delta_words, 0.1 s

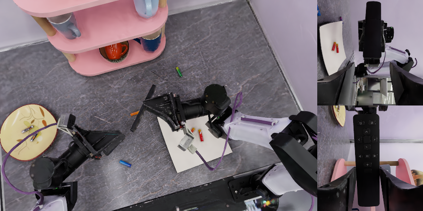R -26 574 160, -97 0 -24, 1 -100 -1, 38. L -114 577 79, 72 0 70, -1 -100 2, 59. Camera 746, 1 96 28, 100 -1 0

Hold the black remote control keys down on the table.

R down 1 tipaway 0 close 38 L up 2 near 1 tipaway 1 open 1
